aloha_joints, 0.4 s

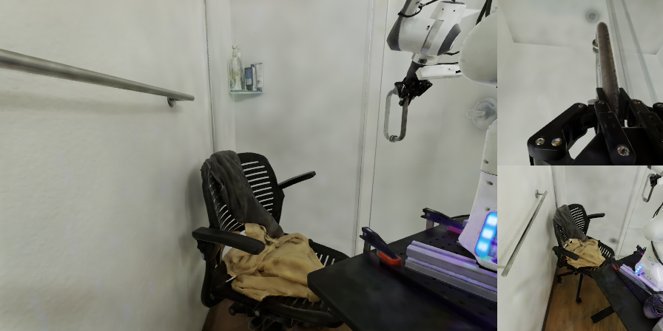R joints -18 0 -23 -130 27 163 -40, 489 -426 419, 50 -26 -83, 44 90 -1, 20. Camera -156 574 396, 89 -40 -21, -42 -91 -4
[-0.314, 0.006, -0.400, -2.267, 0.475, 2.839, -0.705, 0.23]

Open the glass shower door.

[-0.335, -0.134, -0.436, -2.391, 0.494, 2.790, -0.854, 0.00]
